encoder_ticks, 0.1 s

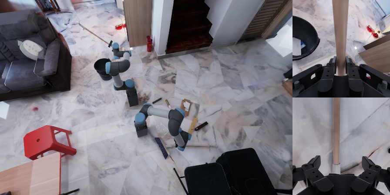R joints -226 -33 96 -344 108 148, 379 -562 102, -9 -36 -93, -25 -89 37, 85. L joints -101 -100 122 -159 -78 -57, -79 812 644, -7 74 -67, 65 54 53, 17. Camera -92 -812 1918, 14 49 -86, 96 -28 0
-526,1670,3136,-1871,3282,3729,85,894,915,3435,238,1165,1400,17

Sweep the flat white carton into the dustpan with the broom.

-526,1670,3136,-1871,3282,3729,85,892,914,3439,234,1166,1399,0
